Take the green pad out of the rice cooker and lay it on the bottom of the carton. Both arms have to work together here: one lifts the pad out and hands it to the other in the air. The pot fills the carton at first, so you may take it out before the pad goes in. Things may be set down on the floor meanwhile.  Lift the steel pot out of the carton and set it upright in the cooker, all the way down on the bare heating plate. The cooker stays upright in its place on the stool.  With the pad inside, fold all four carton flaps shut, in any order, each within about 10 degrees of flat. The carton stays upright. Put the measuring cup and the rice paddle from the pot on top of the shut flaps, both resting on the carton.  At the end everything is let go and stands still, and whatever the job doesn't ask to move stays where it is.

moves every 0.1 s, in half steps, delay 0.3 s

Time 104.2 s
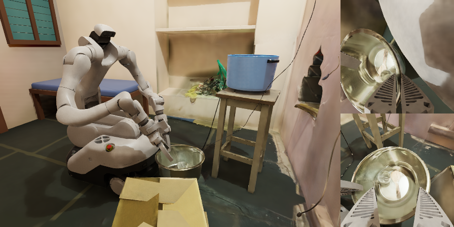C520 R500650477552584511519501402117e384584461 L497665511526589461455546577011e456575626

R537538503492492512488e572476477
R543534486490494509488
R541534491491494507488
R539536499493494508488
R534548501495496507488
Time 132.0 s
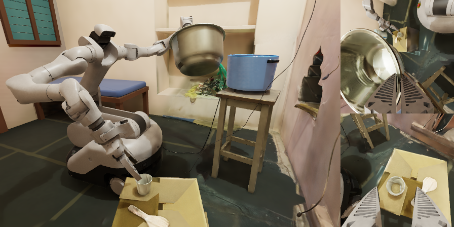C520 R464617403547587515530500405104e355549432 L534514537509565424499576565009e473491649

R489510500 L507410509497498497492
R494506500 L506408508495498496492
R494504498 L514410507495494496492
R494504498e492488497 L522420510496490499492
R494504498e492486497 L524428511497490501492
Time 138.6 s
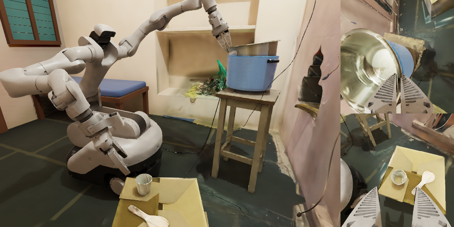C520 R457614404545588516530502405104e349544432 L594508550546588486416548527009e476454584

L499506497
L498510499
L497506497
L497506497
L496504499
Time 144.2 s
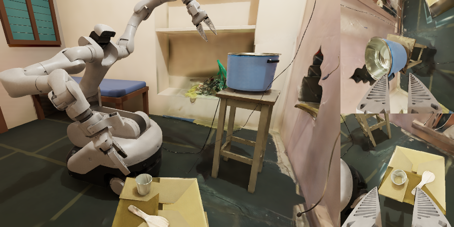C520 R457614404545588516530502405104e349544432 L568487566557581483423559525058e443434616

hold
hold
hold
hold
hold
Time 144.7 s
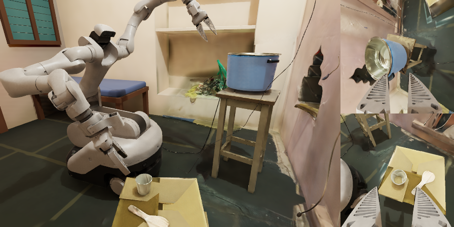C520 R457614404545588516530502405104e349544432 L568487566557581483423559525058e443434616

done
